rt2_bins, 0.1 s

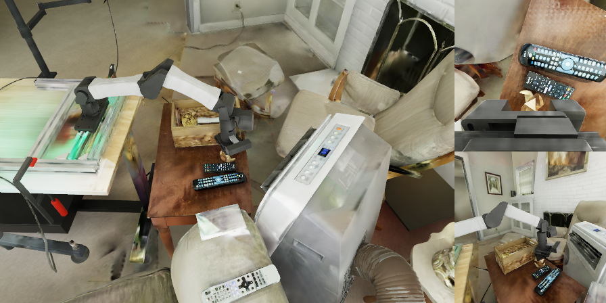R 517 -49 65, 7 -7 -99, -89 -45 -3, 25. Camera 543 -869 943, -1 67 -74, 100 2 0

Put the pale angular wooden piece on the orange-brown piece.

0 129 128 129 128 128 128 140
